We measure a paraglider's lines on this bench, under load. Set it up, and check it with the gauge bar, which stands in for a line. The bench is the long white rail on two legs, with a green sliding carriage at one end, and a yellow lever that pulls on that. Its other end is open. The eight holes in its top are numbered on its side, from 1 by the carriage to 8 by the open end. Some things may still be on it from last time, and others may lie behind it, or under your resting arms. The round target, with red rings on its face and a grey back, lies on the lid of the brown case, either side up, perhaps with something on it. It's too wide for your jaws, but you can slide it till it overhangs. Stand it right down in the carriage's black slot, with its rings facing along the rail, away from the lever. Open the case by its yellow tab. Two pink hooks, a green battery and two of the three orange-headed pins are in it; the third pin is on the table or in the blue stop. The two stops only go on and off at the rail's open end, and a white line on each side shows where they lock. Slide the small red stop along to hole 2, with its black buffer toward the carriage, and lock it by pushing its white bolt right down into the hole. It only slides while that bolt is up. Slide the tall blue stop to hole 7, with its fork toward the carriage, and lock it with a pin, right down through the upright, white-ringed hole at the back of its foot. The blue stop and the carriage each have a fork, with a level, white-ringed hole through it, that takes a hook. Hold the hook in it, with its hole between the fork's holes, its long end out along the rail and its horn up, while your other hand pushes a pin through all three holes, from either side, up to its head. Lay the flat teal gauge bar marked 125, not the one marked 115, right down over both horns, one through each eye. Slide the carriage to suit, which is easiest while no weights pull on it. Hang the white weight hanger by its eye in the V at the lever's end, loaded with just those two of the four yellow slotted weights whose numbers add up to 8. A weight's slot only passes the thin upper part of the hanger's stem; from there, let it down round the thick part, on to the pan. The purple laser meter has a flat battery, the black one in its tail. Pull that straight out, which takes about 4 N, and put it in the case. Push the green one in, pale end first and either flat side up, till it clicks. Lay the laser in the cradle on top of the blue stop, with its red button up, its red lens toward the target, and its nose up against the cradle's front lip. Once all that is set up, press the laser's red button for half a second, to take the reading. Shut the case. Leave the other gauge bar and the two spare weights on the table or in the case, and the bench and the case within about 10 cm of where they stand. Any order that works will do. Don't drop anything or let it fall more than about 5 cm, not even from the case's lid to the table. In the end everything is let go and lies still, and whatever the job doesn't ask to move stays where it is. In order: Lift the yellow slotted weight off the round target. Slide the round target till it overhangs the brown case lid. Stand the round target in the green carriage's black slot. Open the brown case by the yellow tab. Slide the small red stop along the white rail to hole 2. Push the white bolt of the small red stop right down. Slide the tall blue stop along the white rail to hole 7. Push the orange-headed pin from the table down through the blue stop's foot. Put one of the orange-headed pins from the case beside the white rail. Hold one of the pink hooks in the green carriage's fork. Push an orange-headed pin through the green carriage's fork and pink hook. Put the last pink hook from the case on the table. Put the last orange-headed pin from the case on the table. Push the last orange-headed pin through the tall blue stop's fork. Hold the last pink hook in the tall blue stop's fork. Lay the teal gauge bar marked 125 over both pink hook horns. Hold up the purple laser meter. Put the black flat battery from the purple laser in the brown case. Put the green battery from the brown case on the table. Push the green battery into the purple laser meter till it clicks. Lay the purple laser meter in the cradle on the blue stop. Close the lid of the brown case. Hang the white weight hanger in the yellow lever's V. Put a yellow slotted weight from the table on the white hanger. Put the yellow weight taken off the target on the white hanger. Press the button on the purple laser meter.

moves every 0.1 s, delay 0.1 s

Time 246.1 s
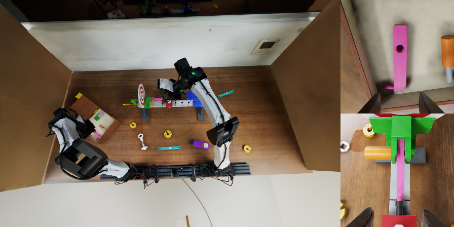C570 R488671335435576496497502600038 L380704294500600502570499572031

L502511499500501499500
L502519498
L503521498
L502518498
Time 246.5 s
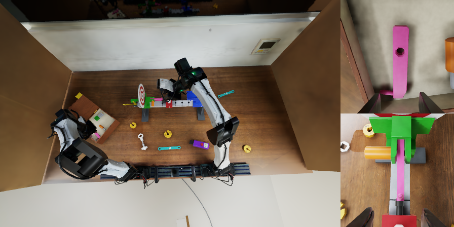C570 R488671335435576496497502600038 L380708294500600502569499572031

L500514499
L500512499
L500509499
L500508500
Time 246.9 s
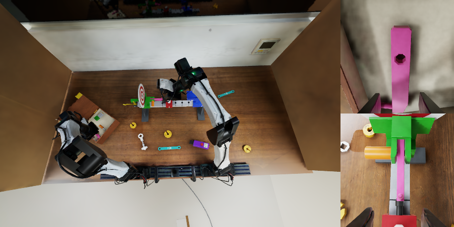C570 R488671335435576496497502600038 L381713293500600501569499572031

L499508500
L499509500
L500509500
L499508500
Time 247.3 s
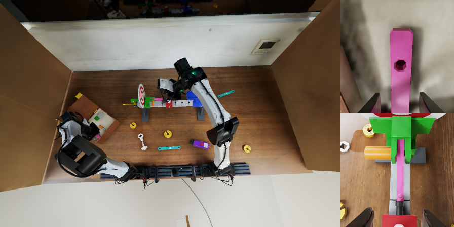C570 R488671335435576496497502600038 L381716293500600501569499572031

L499504500
L499503500
L499503500
L499503500
L499503500
L500503500
L500503500
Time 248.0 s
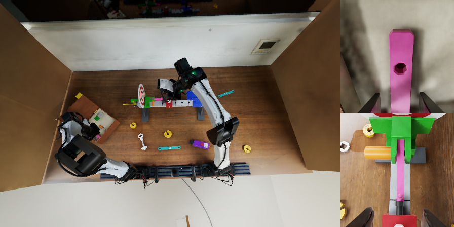C570 R488671335435576496497502600038 L381716293500600501570499572031

L500503500
L500503500501501500475
L500503500501501500475
L497503496498501501490
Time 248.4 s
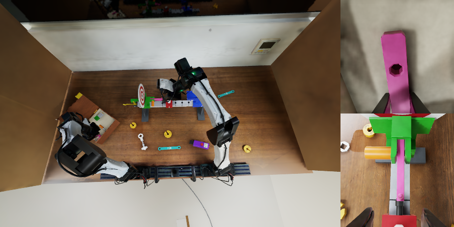C570 R488671335435576496497502600038 L382716294502600504570496572014

L497503495498501501493
L497503495498501502493
L497503495498501502493
L497503495498501502490
L497503495
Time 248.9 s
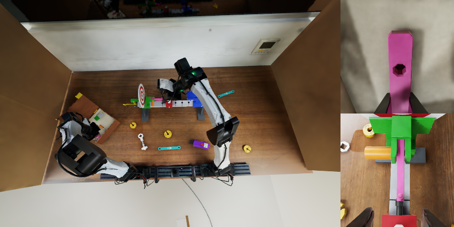C570 R488671335435576496497502600038 L382716294502600504570496571014

L497503495
L497503495
L497503495
L497503495
L497503495
L497503495
R508496498501503498500 L497497495
R515491495502505495500 L498490495
R535481487504511491500 L501476495498502502490
R553468480506516488500 L505461496498504502490
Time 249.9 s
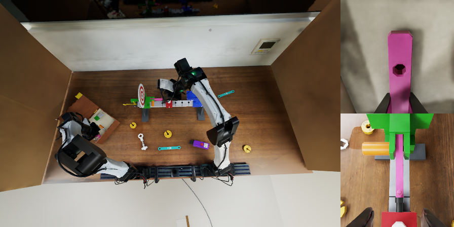C570 R490672335439579498500503600038 L383716293503600502570497571014

R567460478509520487500 L526462502501514504490
R572461480510521487500 L551469506503524505490
R574475481508522486500 L575483504503532503490
R574486483506522486500 L582495503502534501490
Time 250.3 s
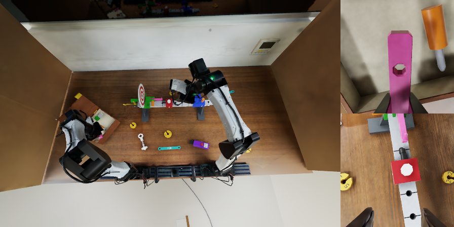C570 R511659328450585517521493598038 L396709293501600500583499556014

R575492484505521487500 L580500501502534500490
R576492484505520488500 L577500504504533501490
R576493484506520489500 L578501504504533500490
R575494483506519489500 L578501504504532500490
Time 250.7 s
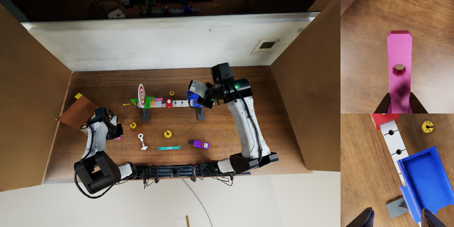C570 R532657324464589529540487591038 L420712292501600498597499525014

R574497482505518489500 L578501503504530499490
R574498482505517489500 L577501503504528499490
R573502480505517488500 L578501502504527499490
R572503479505517487500 L579502502503527498490
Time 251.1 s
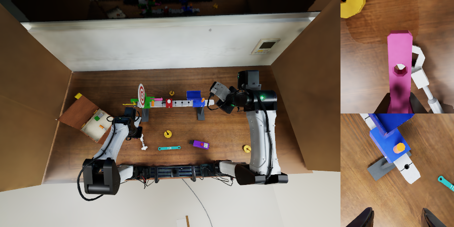C570 R557655320480589540559478578038 L446715292501600499599499485014

R569508478507519486500 L579505500501527499490
R567514477507522484500 L579504502501527499490
R551517477505519486500 L583498508504527497490
R538517479503515488500 L584496509504527496490
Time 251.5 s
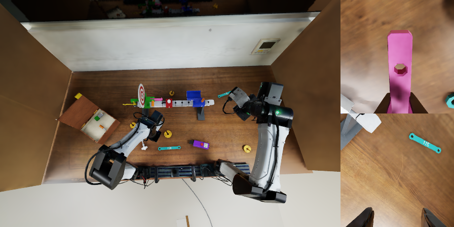C570 R581659314505586550573462557038 L474720290499600497585499447014

R521511485501509492500 L585497508503528496490
R511507489499505495500 L585498507503530497490
R505503494500502496500 L575501506503527496490
R504502495500502497500 L565504505503524496490
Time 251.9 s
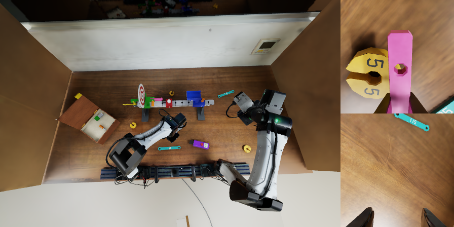C570 R586661312513585550574458552038 L500723291499600498565499424013

R502502495 L541506505502516497490
R502501495 L525506505502510497490
R501500496 L513500504502505497490
R501500498 L511495504502503497490
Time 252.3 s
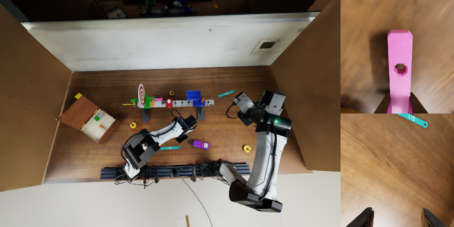C570 R586662311515585550574456551038 L507727292499600498556499417013

L509493502502503497490
L509493502501502498490
L509493501501502498490
L508493501501502498490
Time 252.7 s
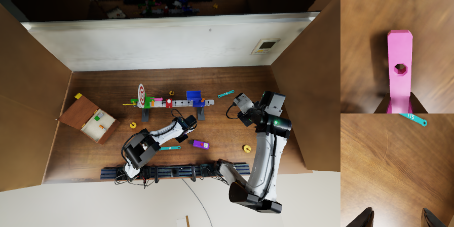C570 R587662310516585550574456551038 L508727292500600499555499416013

L508493501501502498490
L506494502
L504495501
L502497500
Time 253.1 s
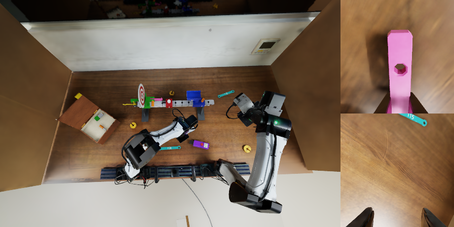C570 R587662310516585550574456551038 L510726293502600500554499416013

L501498500
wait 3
L500502500
L500505500
L499505499
L498508499500500499490
L498511498
L495512496
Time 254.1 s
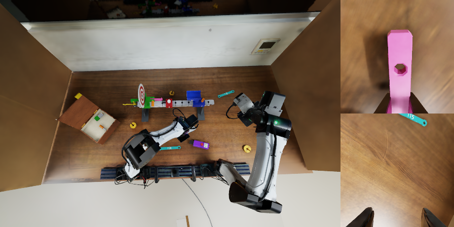C570 R587662310516585550574456551038 L511726294504600502553499415013

L491515494
L490516495499499502490
L490516495
L489514494498499502490
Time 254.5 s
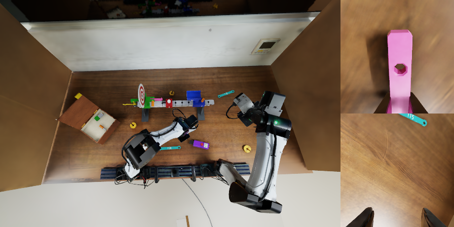C570 R587662310516585550574456551038 L511728294505600503553499415013

L490512495498499502490
L491511495498499502490
L492510496498499502490
L491510495498499502490
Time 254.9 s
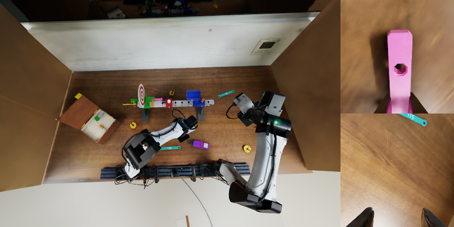C570 R587662310516585550574456551038 L511729293505600503553499415013

L493508496498499502490
L495506497
L500500500500500500490
hold
L500499500
L499498500
L499497500
L500497500
L500497500500500500532
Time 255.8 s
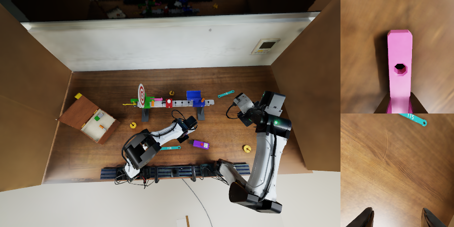C570 R587662310516585550574456551038 L510729293505600502553499415013

L499497500500500500532
L499497500500500500521
L499497500
L500497500
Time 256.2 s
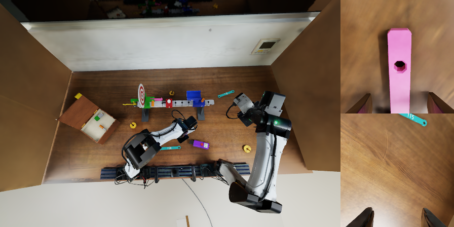C570 R587662310516585550574456551038 L510729293504600502553499415044

L501497500
L501497501
L501497501
L501498501
L501498501
L501498501
L501498501
L501498501
L501498501
L501498501
L501498501
L501498501
L501498501
L501498501
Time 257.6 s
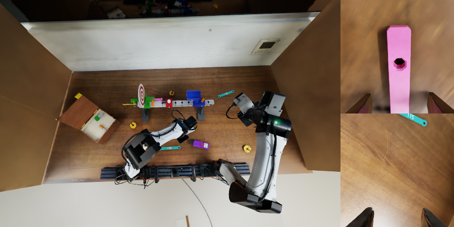C570 R587662310516585550574456551038 L510729293504600502553499415044

hold
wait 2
L500492500
L500484500
L493469501501496498500
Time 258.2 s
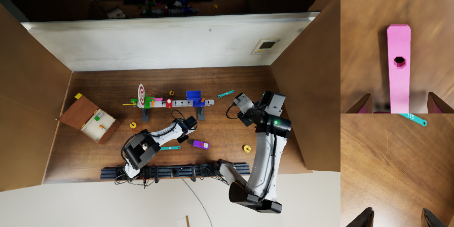C570 R587662310516585550574456551038 L509727292503600501553499415044

L488457504503493496500
L466464508505483492490
L445479510507473490490
L425497505505467492489
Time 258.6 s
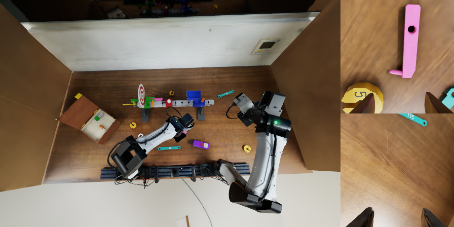C570 R587662310516585550574456551038 L503715294510599507560500420037

L421506501502465493494
L422505502502465493500
L424503502501464493500
L425500502500464495500
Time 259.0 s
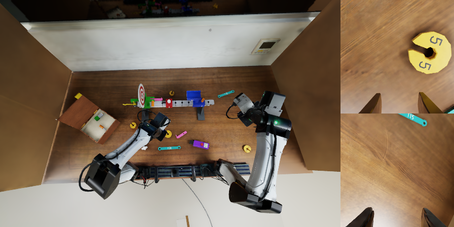C570 R587662310516585550574456551038 L473713297514597520588497452029

L427499503499465495500
L426499501498465496500
L427499499496466497500
L428498499495466498500
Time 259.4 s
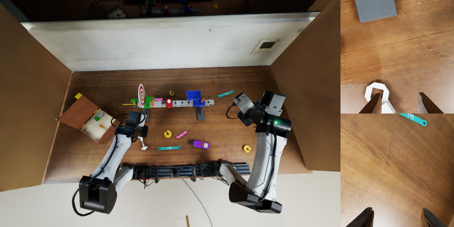C570 R587662310516585550574456551038 L447709300508596528600494493029

L429495502495466498500
L429488508496466498500
L428486511496466499500
L428487510495465499500
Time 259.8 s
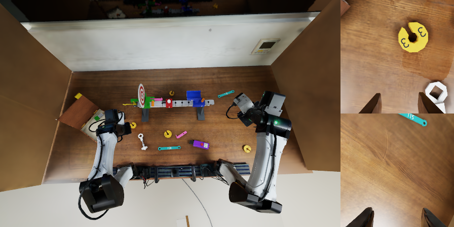C570 R587662310516585550574456551038 L426706300499597526596494527029

L427488510495463499500
L425489509495462500500
L423490508494460500500
L433502506495466500500
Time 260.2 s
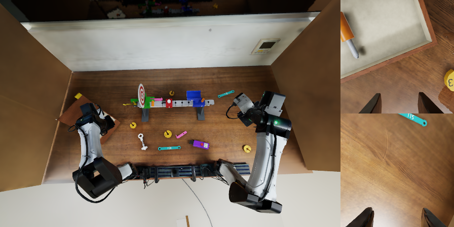C570 R587662310516585550574456551038 L400699304491598519576494565029

L443514506495471501500
L465523503496481500500
L479524503497488500500
L489518501497493500500
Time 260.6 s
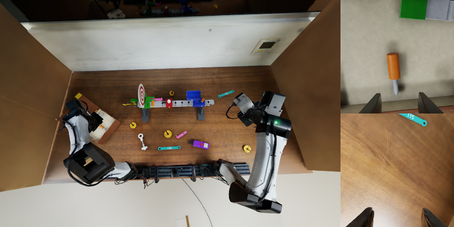C570 R587662310516585550574456551038 L387701306487598515561496579029

L493515499497495500500
L494514497496496499500
L495514497496497499500
L495514496496497499500
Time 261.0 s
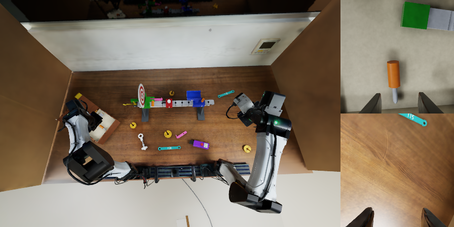C570 R587662310516585550574456551038 L386701307485598516559496580029

L495514496496497499500
L496511497497497499500
L498507498498498500500
L499503499
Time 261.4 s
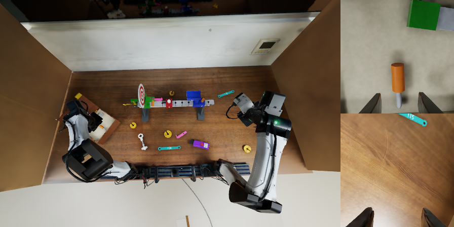C570 R587662310516585550574456551038 L385704307486598513557498582029

L500502499
L501502499
L501502499
L501502499
L501502499
L501502499
L501501499
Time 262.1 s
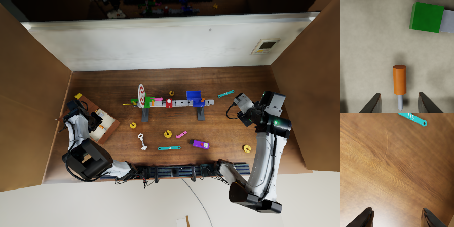C570 R587662310516585550574456551038 L385705307485598512557498582029

hold
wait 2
L500509500
L500517501500499499500
L500519500
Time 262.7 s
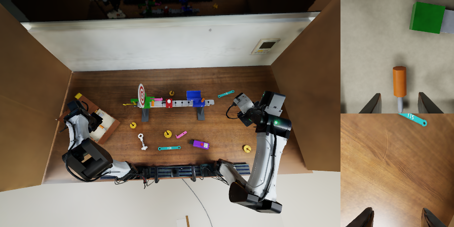C570 R587662310516585550574456551038 L385707307485598513557498582029

L500517500
L499512500
L499510501
L500507500
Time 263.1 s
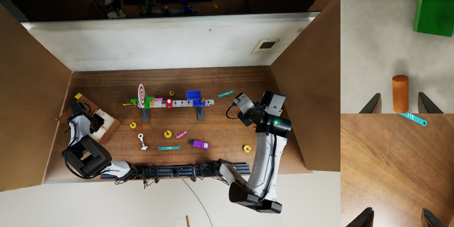C570 R587662310516585550574456551038 L385712307486598512557498582029

L500506501
L499506501
L499508502
L499509501
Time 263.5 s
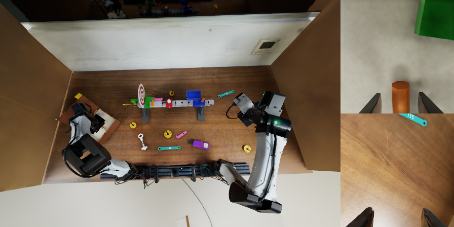C570 R587662310516585550574456551038 L384715307486598512557498582029

L500507500
L500503500
hold
hold
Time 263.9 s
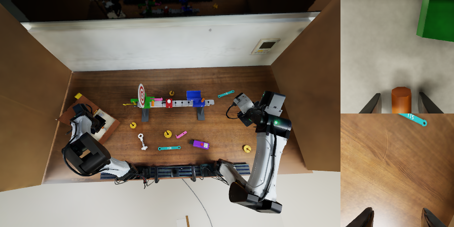C570 R587662310516585550574456551038 L384716307486598512556498582029

hold
L500500501500499500477
L500500501500499500477
L499500499499499500491
L499500499499499500493
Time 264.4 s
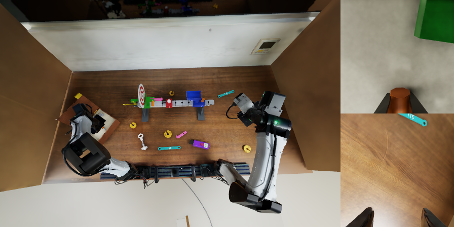C570 R587662310516585550574456551038 L384716308486598513556497583013

L499500499499499501493
L499500499499499501493
hold
hold
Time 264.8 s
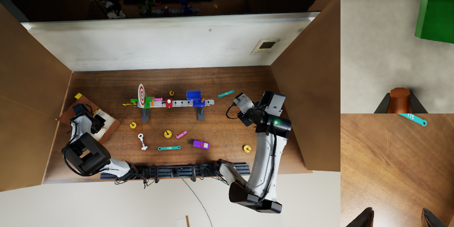C570 R587662310516585550574456551038 L384716308486598512556497583013

hold
hold
L500494499
L500487499
L502472500500503501490
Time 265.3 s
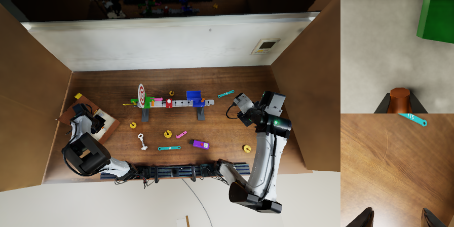C570 R587662310516585550574456551038 L385716306486599509555500584013

L505457505503505501490
L522456505506518503490
L540460500507531505490
L557471493506541504490
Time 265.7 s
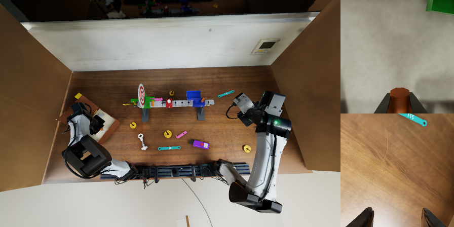C570 R587662310516585550574456551038 L390708303486599508563503578013

L564484488503545503490
L564492486501546502490
L565493486501547501490
L563494488502547500490
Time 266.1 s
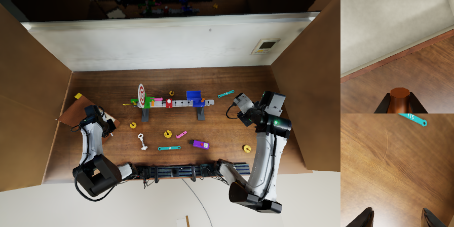C570 R587662310516585550574456551038 L409705297487599511590507543013

L562495491502547500490
L560499493502547499490
L559501494502546498490
L557504496502546497490
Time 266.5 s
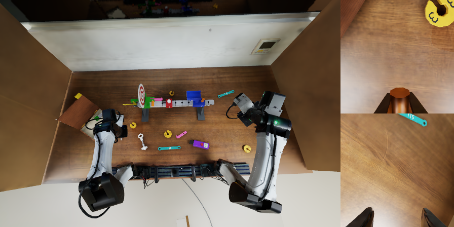C570 R587662310516585550574456551038 L424706293490599514600510503013

L556505498501546496490
L555507501501545495490
L553508504502545494490
L552511506501546493490
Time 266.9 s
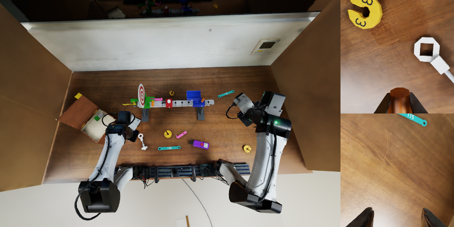C570 R587662310516585550574456551038 L441708293497599515588510454013

L550514505499546493490
L550516506498547492490
L549515507498547492490
L549515508498548492490
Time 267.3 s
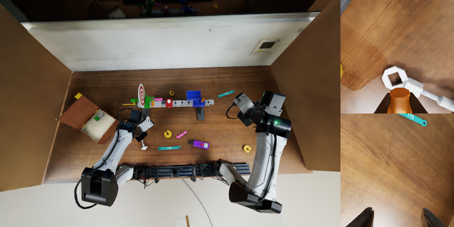C570 R587662310516585550574456551038 L451714295504599511564506424013

L550512511500548491490
L550511515501546490490
L549511516502544489490
L537510512502531490490
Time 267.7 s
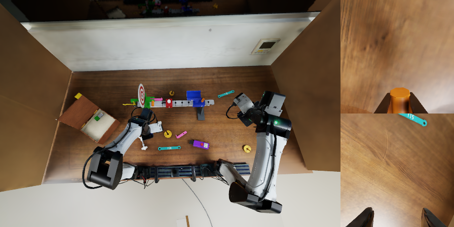C570 R587662310516585550574456551038 L464723297509600501521499402013

L526508508502520490490
L519500506503511491490
L517496504502507491490
L516494502501506492490
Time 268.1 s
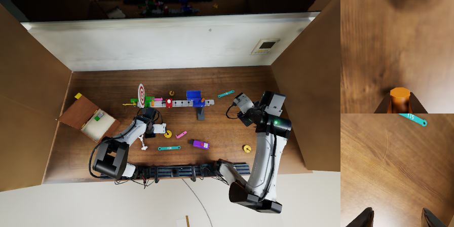C570 R587662310516585550574456551038 L466727299510599500508499400013

L515494501501505492490
L515494502501504492490
L515494502501504492490
L514494502501504493490
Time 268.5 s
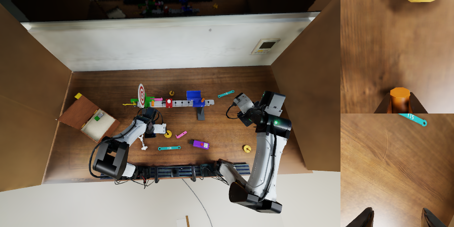C570 R587662310516585550574456551038 L468727299513599500506499400013

L511494502501503494490
L507495503501501496490
L504495504
L502496504
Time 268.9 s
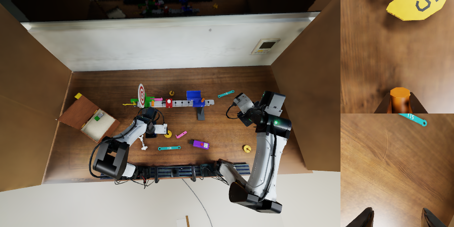C570 R587662310516585550574456551038 L470726299517598498503498400013

L501497503
L500498502
L499498501
L499498501
L499498501
hold
